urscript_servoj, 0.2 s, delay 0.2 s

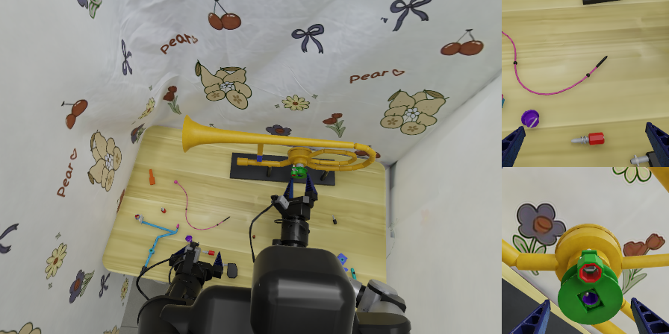R joints -28 -22 62 -88 68 67 -31, 496 -90 175, 100 0 0, 0 -71 71, 68. L joints 49 18 -13 -140 10 27 92, 242 213 109, 80 -14 -58, -16 -99 2, 103. Camera 20 56 1292, 41 2 -91, 7 -100 1
servoj([-0.4952, -0.3830, 1.0835, -1.5366, 1.1893, 1.1665, -0.5489]) # right
rq_move(88) # right
servoj([0.8582, 0.3227, -0.2239, -2.4454, 0.1821, 0.4745, 1.6129]) # left
rq_move(0) # left

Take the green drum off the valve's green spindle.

servoj([-0.5175, -0.3744, 1.0714, -1.5051, 1.1759, 1.1484, -0.5386]) # right
rq_move(90) # right
